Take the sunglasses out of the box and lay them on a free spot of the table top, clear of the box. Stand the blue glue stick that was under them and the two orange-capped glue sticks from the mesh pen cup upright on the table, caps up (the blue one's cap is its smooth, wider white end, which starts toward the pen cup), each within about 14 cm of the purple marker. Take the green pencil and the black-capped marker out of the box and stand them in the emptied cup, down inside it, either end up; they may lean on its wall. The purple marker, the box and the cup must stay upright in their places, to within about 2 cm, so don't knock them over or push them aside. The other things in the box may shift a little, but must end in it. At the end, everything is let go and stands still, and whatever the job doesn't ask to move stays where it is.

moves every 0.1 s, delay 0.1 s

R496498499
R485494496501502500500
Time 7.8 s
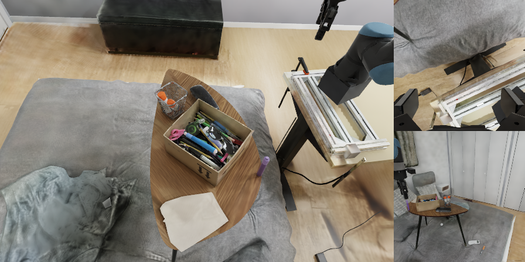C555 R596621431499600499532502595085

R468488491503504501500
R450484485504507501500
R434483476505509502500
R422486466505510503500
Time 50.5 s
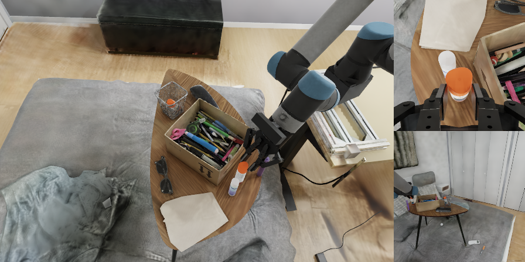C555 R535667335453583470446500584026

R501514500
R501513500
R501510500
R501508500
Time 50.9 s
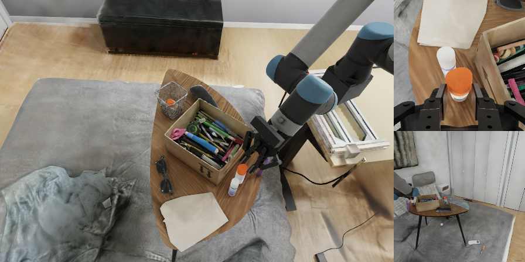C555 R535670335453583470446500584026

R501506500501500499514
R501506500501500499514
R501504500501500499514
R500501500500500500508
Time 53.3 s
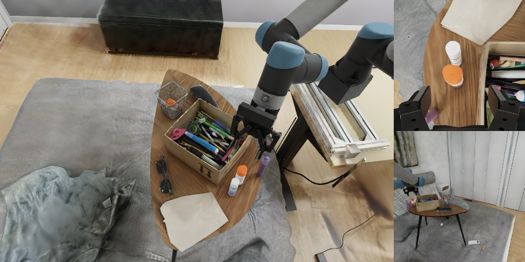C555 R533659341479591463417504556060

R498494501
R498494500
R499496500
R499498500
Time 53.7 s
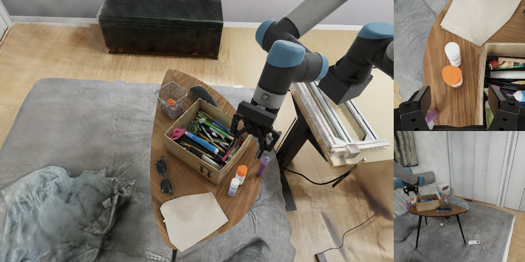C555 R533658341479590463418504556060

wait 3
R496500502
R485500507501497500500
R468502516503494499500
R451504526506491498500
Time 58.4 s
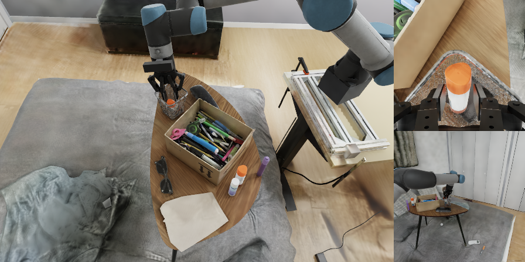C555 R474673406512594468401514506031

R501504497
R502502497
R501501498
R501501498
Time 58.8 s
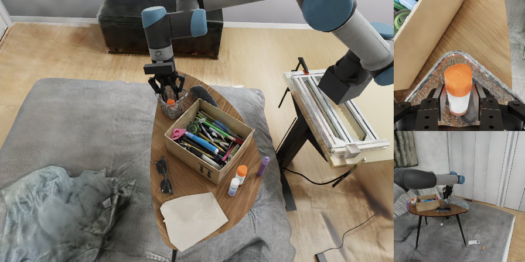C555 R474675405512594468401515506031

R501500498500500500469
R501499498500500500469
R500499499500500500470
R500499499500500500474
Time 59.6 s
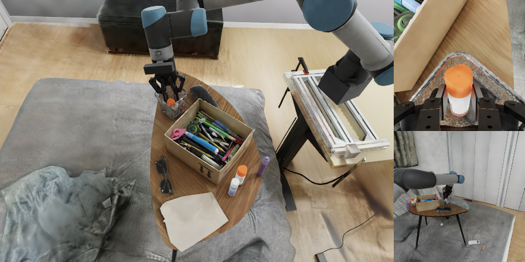C555 R475673405513594468401515506026

R498481502500501501490
R498480502499503502490
R498479502499507503490
R498479502498510504490
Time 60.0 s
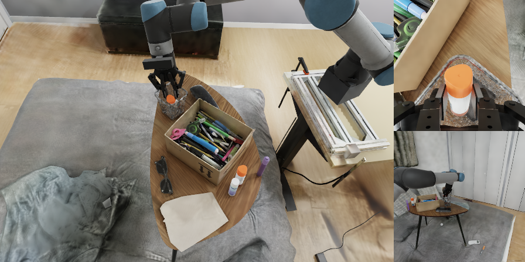C555 R475668405511594468401515508026

R498480502498512505490
R498481502497513505490
R499481502497513505490
R499481502497513505490
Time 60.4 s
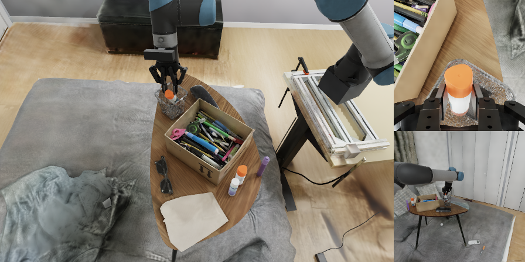C555 R474662405502593464403510522026

R499481502498513505490
R499481502498514505490
R499481502498514505490
R499481502497513505490
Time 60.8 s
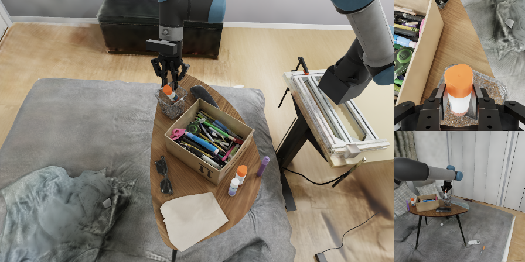C555 R474657405490592462407505537026

R499481502497513505490
R499481502497513505490
R499481502498513505490
R499482502498513505490
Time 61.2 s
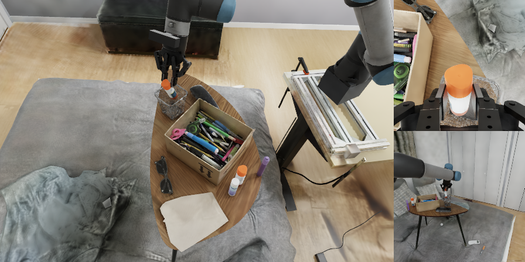C555 R474651405478590461414502552026

R499482502498513505490
R500482502497514505490
R500482501498512505490
R500484501498511504490
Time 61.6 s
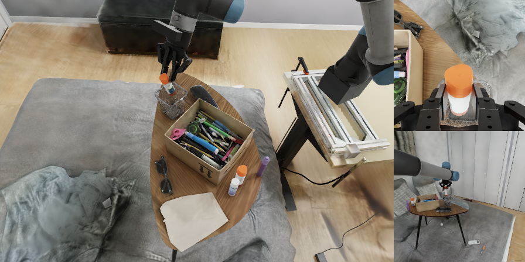C555 R473645405467587463424499565026

R500489500499506503490
R500494501500503501490
R501497501
R500497501
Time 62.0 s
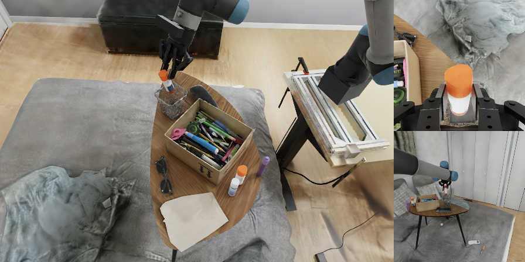C555 R473643405462586465429498570026

R500497500
R500497500
hold
hold
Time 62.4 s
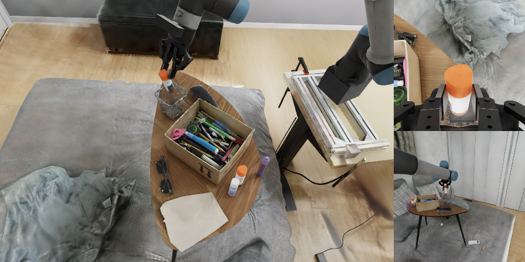C555 R473642405462586465429497570026

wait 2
R504500488
R517502456
R537505413501500499490
R561506376
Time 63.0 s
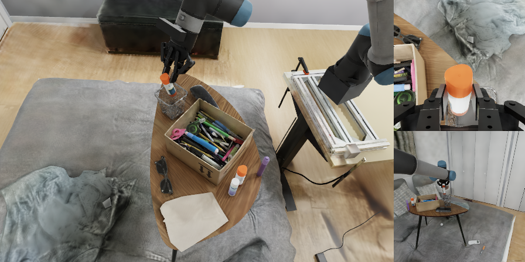C555 R477642396462586465429497570026

R583506357
R560504405
R569504407
R580503406
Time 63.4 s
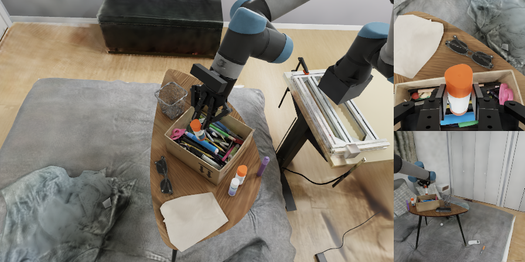C555 R500644355462586466429497570026

R573503416
R567502434
R561502447499500501490
R563502446
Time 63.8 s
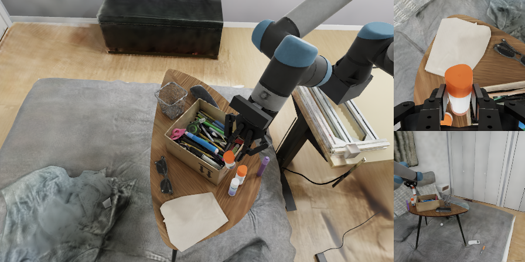C555 R525644327462586466429497570026

R529501477
R507501494
hold
hold
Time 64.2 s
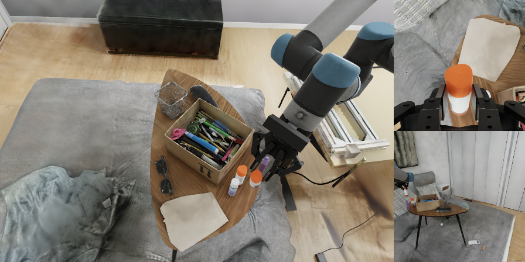C555 R537644317462585465429497570026

hold
R500507501499505501490
R500512501498509503490
R500517500497512504490
R500519500498512504490
R500520500498512504490
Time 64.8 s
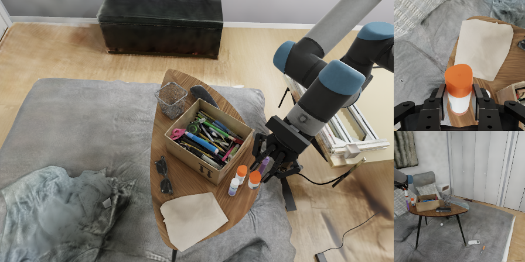C555 R536647317455583467437496577026

R500521501498513504490
R500521501498512504490
R500522501498512503490
R500522500498512503490
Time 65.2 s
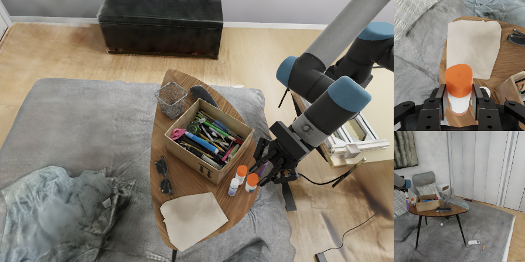C555 R536652317445579472450496586026

R500522500498512503490
R500522500498512504490
R501522501498512504490
R501522501498513504490
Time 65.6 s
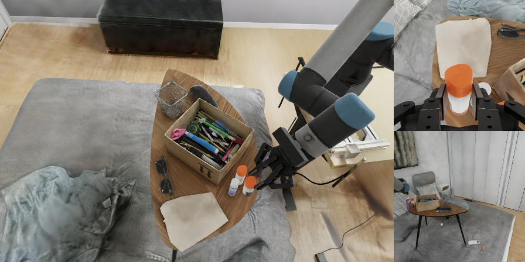C555 R536658317438575479464496593026

R501522501498513503490
R500522501498512503490
R500521500498512504490
R499520500498512504490
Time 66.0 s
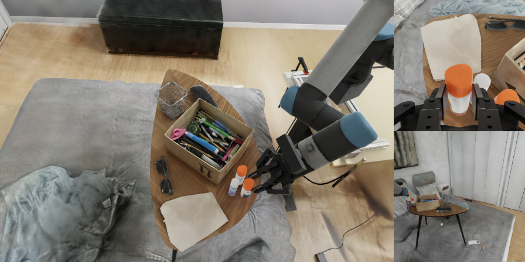C555 R536664318431572487479498598026

R500520500498512504490
R499519500498510503490
R500518499499508503490
R499515499499505502490
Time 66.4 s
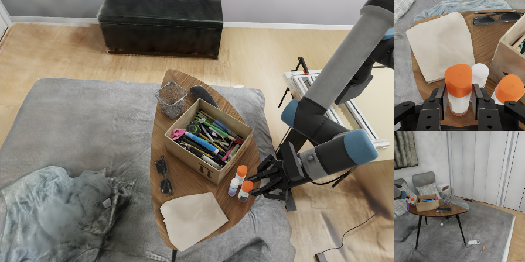C555 R536670318427568495493500600026

R500514499
R499511499
R500512500
R500508500
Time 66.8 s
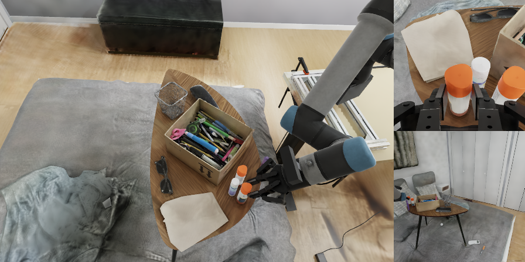C555 R536673318425567497496500600026

R500506500
R500505500501500499514
R500505500501500499513
R500504500501500500513
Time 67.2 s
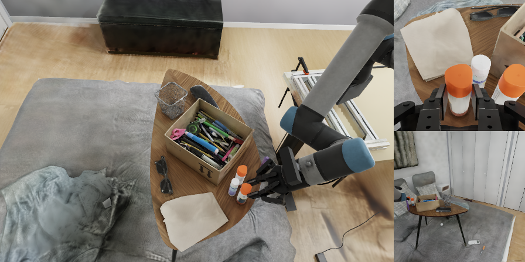C555 R536675318426567497496500600028

R500502500500500500508
hold
hold
R502495500
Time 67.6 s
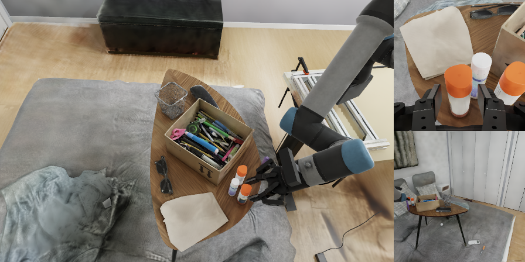C555 R536675318426567497496500600039

R504490500
R506486500
R506485501
R506484502499501499500
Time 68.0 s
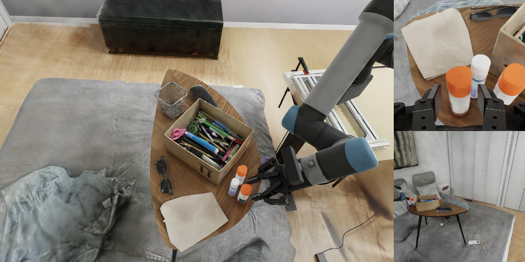C555 R537673318426567497496500600039

R505483502498501497500
R503484503495504493500
R500485503492505490500
R497484504490507488500
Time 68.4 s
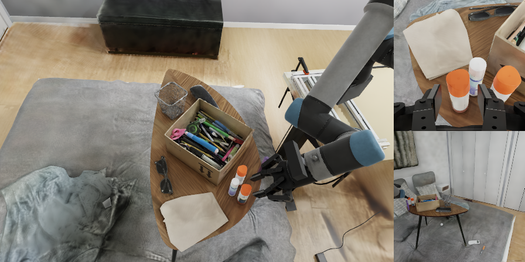C555 R539668318430571497499503600039

R496482504490507488500
R496481505491507488500
R496481505491507488500
R496481504490507488500
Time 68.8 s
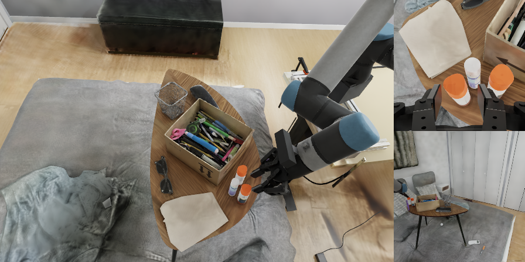C555 R538664320441581494509514599039

R496481504490508488500
R496482503491507489511
R497483503492506490511
R498488502495503495511
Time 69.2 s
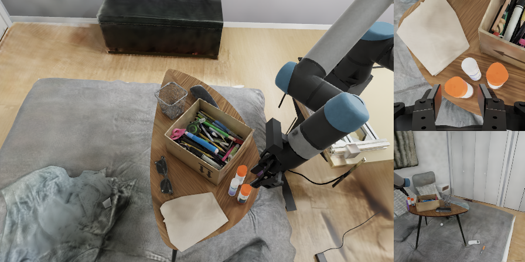C555 R537659321453588490520522595044

R498492501497501498500
R499495500
R499495500
R500496501
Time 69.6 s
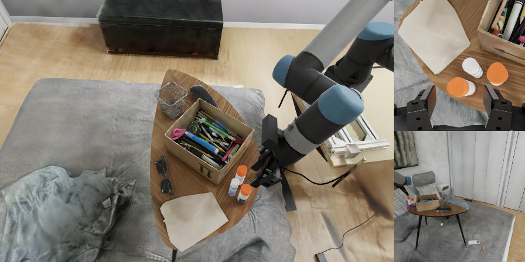C555 R536658321456589488523524594050

R500496501
R500497501
hold
hold
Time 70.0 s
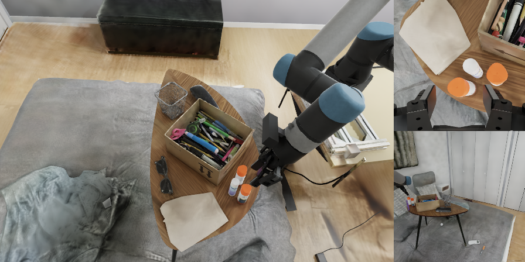C555 R536657321456589487522525594050

hold
R490503508499501497500
R466512528496505490500
R436520557491509481500
R417524582486513475500
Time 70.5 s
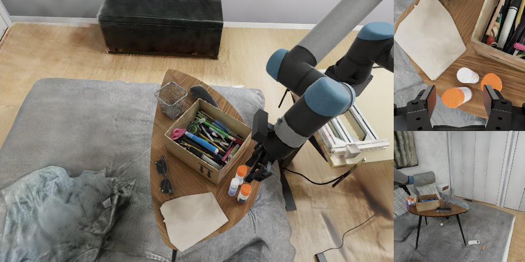C555 R529659327462591486527526593050

R416519594482514474500
R429512588481514478500
R452507564486511486500
R477505531493506494500
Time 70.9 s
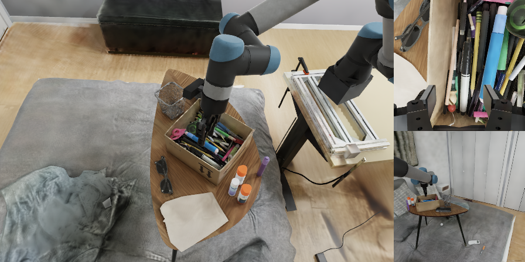C555 R502664358486594470551533580050

R494504507
R499504499
R500504500
R500504500
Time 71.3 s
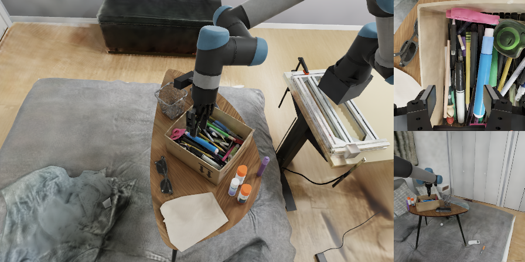C555 R499664363488594467554534577050

R500503500
R500502499
hold
hold
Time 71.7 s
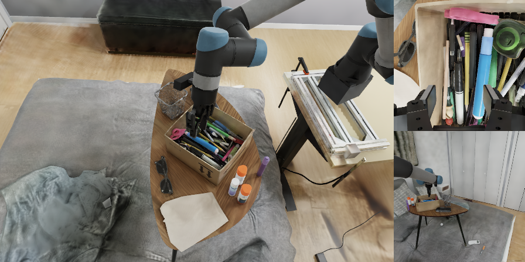C555 R499665363488594467554534577050

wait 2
R498505499501500501471
R496510498502500502471
R494514497502501503471
R495514497502501503486
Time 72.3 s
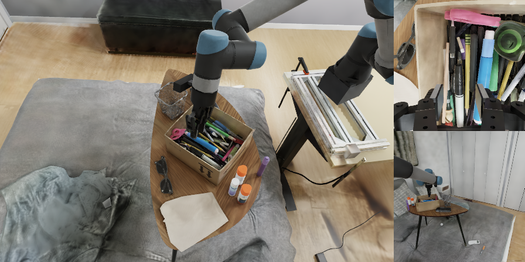C555 R498667363486594468554534577028

R495515497502501503500
R496516497503501503500
R495516497502501503500
R496516497502501502500
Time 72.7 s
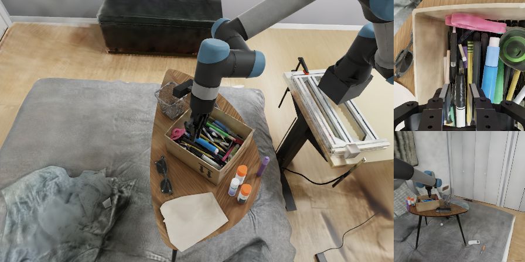C555 R495671361482594471553534577021

R496516497502501502500
R496516497503501502500
R496515497
R497514497
